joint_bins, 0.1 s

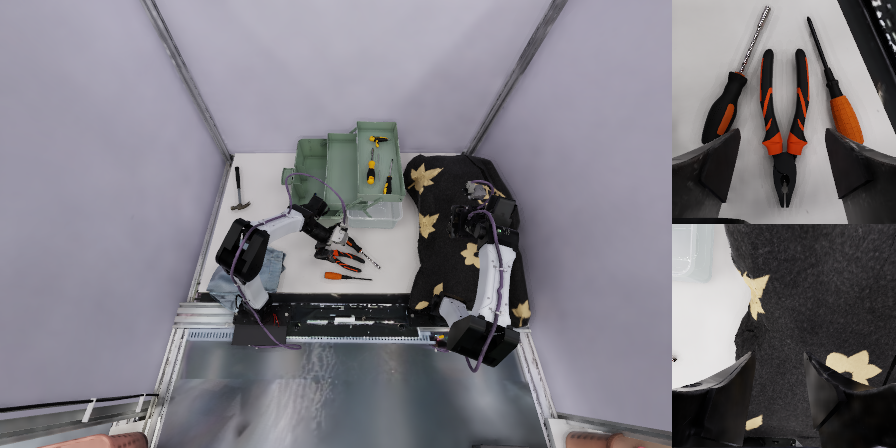R joints -21 57 57 -49 -18 -18, 253 -355 209, 70 7 -71, 8 -100 -1, 49. L joints -31 99 60 -38 50 75, 225 42 72, -28 -74 -62, -93 36 -1, 82. Camera -177 29 982, 49 2 -87, 1 -100 -2

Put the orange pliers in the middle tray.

128 128 128 128 128 128 148 128 128 128 128 128 128 249
